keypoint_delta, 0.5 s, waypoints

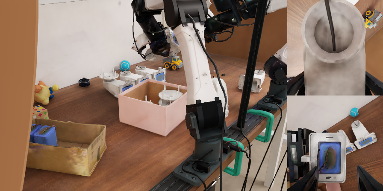R 164 227 1089, -74 41 53, 67 53 52, 50. L 77 283 1115, 40 72 57, -18 -55 82, 63. Camera 480, 0 40 92, 100 1 0

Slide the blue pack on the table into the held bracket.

R501488497495488500498496504 L500501500508522466493477533
